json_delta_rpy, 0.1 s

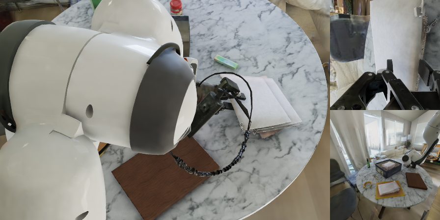R 538 -295 77, 21 -81 -55, -14 53 -83, 45. Camera -10 -192 869, 55 10 -83, 5 -99 -9

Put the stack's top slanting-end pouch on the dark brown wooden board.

{}
